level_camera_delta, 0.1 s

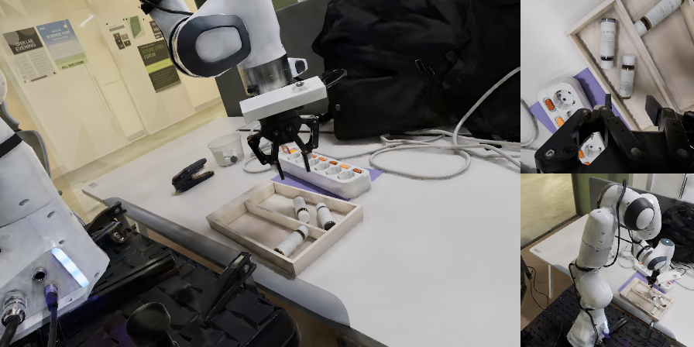R -11 275 630, 1 100 2, -100 1 -8, 50. Camera 373, -11 38 92, 96 29 0

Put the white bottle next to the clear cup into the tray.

R491486496499501502501
